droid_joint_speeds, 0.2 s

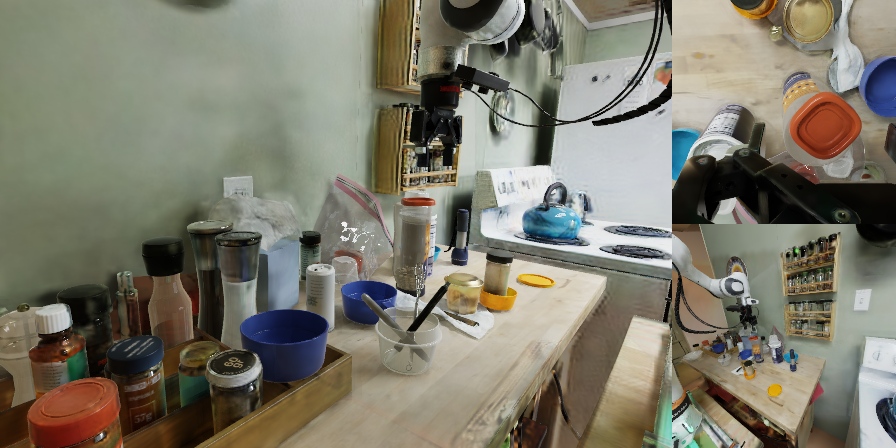R joints 1 -13 4 -131 2 118 6, 470 48 278, -1 1 -100, 5 100 1, 87. Camera 89 734 308, 68 -71 -19, -72 -69 2

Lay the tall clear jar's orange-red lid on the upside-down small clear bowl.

[0.00, 0.01, -0.01, 0.01, 0.00, 0.00, 0.00, 0.00]
